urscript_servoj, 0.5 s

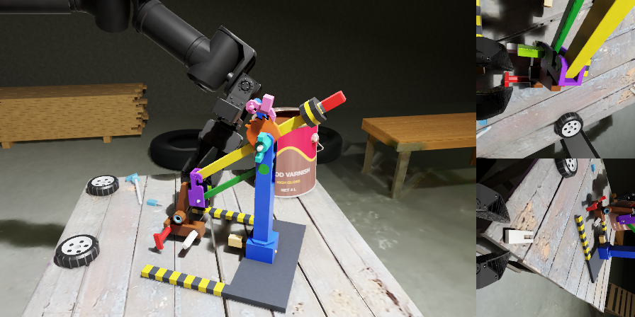R joints 115 -102 -17 -112 -25 -49 -49, 167 -248 19, 73 46 -51, 54 -84 0, 40. L joints 85 165 52 -55 53 3 -82, 441 78 84, -53 -22 -82, -81 42 40, 22. Camera 424 -588 467, 16 90 -41, 99 -17 0
servoj([2.0068, -1.7845, -0.3053, -1.9569, -0.4336, -0.8488, -0.8480]) # right
rq_move(145) # right
servoj([1.4918, 2.8835, 0.8992, -0.9514, 0.9256, 0.0508, -1.4225]) # left
rq_move(195) # left

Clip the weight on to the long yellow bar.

servoj([2.0102, -1.8138, -0.3171, -1.9553, -0.4538, -0.8441, -0.8560]) # right
rq_move(146) # right
